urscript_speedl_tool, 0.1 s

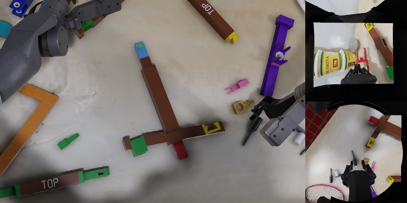R 407 774 150, -22 96 -19, -71 -2 71, 35. L -52 770 493, 15 45 88, 23 85 -48, 5. Camera 848, 18 96 23, 98 -18 0

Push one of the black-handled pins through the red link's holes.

speedl(in_tool([-0.030, -0.024, 0.007, 0.09, -0.11, -0.20]), a=5) # right
rq_move(133) # right
speedl(in_tool([0.000, 0.000, 0.000, 0.00, 0.00, 0.00]), a=5) # left
rq_move(255) # left
